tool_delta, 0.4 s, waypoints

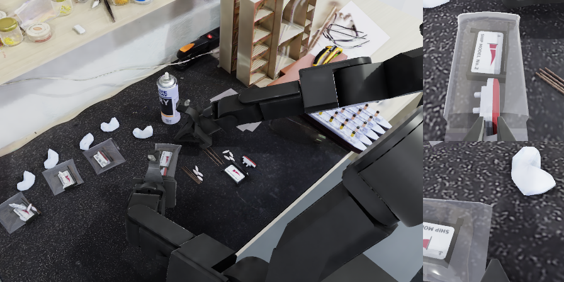R -91 900 796, -80 60 0, 0 0 100, 0. L -128 896 654, 8 55 83, 100 0 -9, 9. Camera 920, 0 75 66, 100 0 0

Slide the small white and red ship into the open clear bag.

R500500500500499501500 L490497494501497500491
